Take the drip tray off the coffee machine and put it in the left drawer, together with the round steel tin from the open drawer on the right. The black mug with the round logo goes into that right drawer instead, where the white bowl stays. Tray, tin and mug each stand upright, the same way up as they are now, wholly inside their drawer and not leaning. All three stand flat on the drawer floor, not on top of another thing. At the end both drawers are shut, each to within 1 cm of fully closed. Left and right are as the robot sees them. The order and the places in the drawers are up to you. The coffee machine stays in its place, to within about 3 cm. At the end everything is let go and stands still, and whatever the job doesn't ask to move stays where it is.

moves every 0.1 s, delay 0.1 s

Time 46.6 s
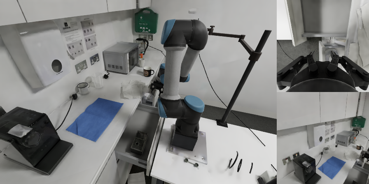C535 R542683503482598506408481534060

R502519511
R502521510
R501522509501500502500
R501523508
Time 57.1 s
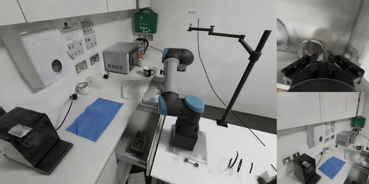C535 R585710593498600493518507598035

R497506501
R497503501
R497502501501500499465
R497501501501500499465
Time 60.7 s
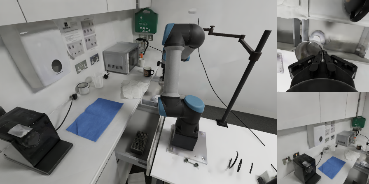C535 R566662544499600493521507597005

R493459440500509500495
R494459438500509500495
R494458436501509500495
R494454430501510500495
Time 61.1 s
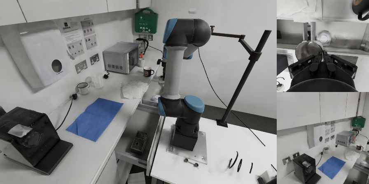C535 R564652528498600493529507595005

R493450424501511500495
R495461440501509500495
R495460438501509500495
R495459436500510500495
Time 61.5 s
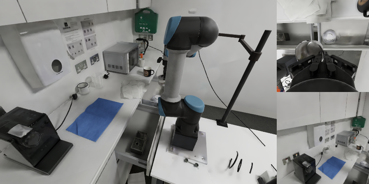C535 R562641512498600494537507593005

R495455429500511500495
R494451423500512500495
R496461440501509500495
R496461438501509500495
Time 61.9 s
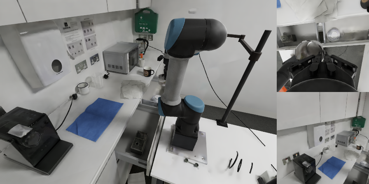C535 R560631496497600494544507590005

R497472456501506500495
R498480469500505500495
R499488481
R500493490
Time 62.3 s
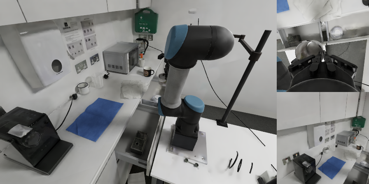C535 R559624485497600494549506587005

R501496495
R501497497
R501498499
hold
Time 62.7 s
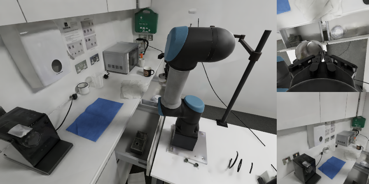C535 R559623483497600494550507586005

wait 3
R499503502
R498509504
R495520508
R490533512
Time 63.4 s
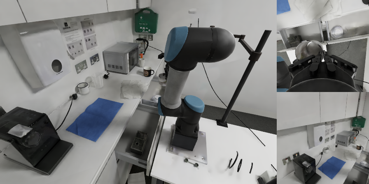C535 R559623483497600494551506586005

R485547515
R480561517
R476574516
R471585512
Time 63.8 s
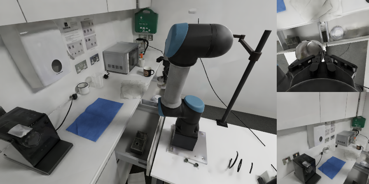C535 R556633486497600494551506586005

R467594506
R464600497
R462603487
R461604477
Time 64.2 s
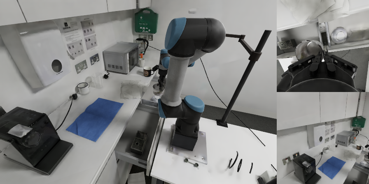C535 R549655489497600495551506586005

R461603466
R462598456
R465592448
R469584441
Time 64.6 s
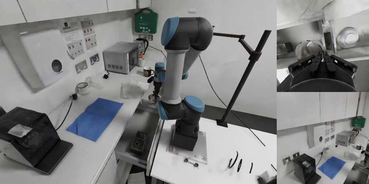C535 R540679483497600495551506586005

R473575436
R477565434
R482555434
R486545437
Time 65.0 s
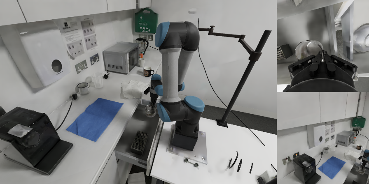C535 R533698469497600495551506586005

R489536443
R492528450
R494520459
R496514470
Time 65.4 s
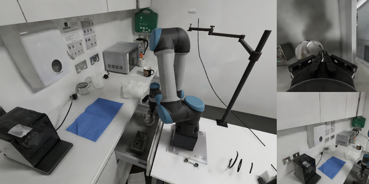C535 R530707455497600495551506586005

R498509480
R499505488
R499503493
R499502496
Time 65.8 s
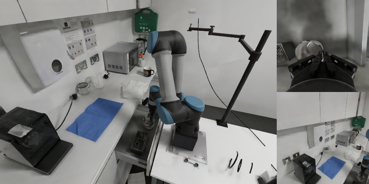C535 R529709450497600495551506586005

R499502497
R500501498
R500501498
hold
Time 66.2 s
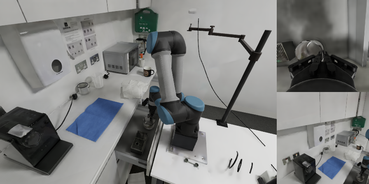C535 R529710449497600494550506586005

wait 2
R500503501
R500507501
R500507501501500500518
R500505501501500500518
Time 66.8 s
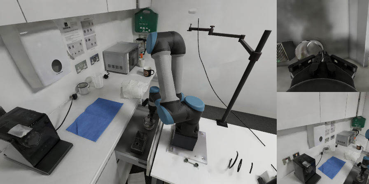C535 R529710449497600494550507586005

R500503502501500500518
R500501502500500500518
R500501502500500500505
hold
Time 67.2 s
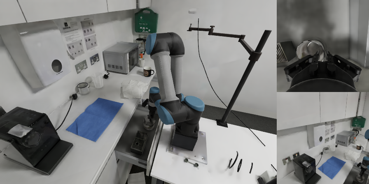C535 R529711449497600494550506586023

hold
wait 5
R501477501
R501453502
R501432507
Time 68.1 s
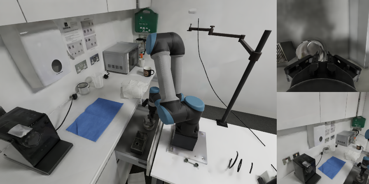C535 R529710449497600494550506586022

R500417511
R509414515501498501488
R518414518501495502488
R533421521503488504488
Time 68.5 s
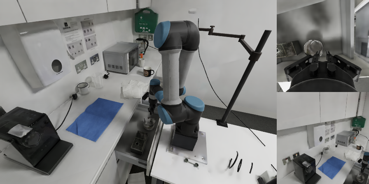C535 R529696452497600494550507586022

R546427524504482506490
R558435525505477507500
R548453520505481506500
R552456520505480506500
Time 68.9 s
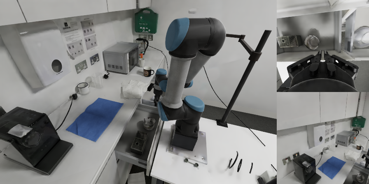C535 R539675457494600496538507592010

R556457521505479507500
R563454524506476507500
R569451526506474508500
R555461520505480506500
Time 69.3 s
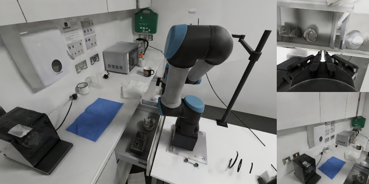C535 R553665462489599498521505598010

R556460521505479506500
R540471515504485504500
R528479510503490503500
R516487506502494502500
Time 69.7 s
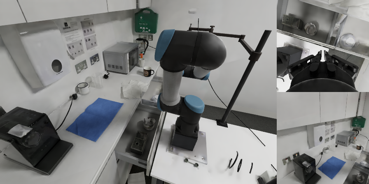C535 R566656467484599499504502600010

R508493503502497501500
R504496502
R502498502
R501498501
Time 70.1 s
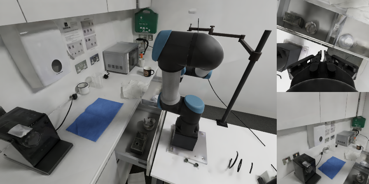C535 R569654468482598500500500600010

hold
hold
hold
hold
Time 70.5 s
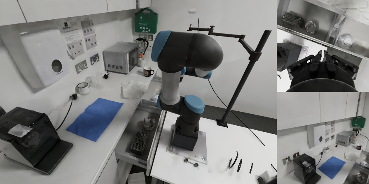C535 R569654468483598500500500600010

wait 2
R499507500
R499513500
R499519500
R498523499
R498525498
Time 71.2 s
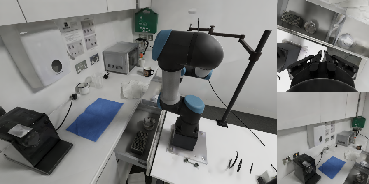C535 R569655468483599501500499600010

R498526498
R498525498
R498525498
R498525498
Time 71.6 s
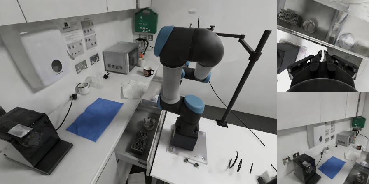C535 R569660469483599501500499600010

R498526498
R498526497
R498527497
R498527497
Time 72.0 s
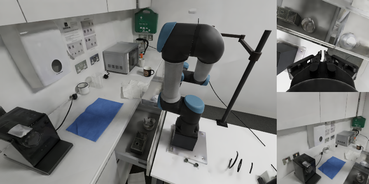C535 R569667469483599501500499600010

R499525497
R499525498
R498525498
R498526498
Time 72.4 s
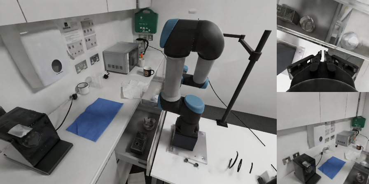C535 R569672468483599501500499600010

R498526497
R498527497
R498527497
R498525497
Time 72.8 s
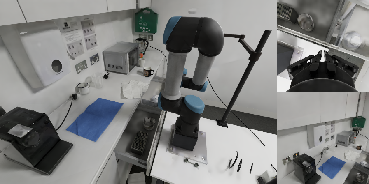C535 R569678468483599501500499600010

R498525497
R498525497
R498525497
R498526497
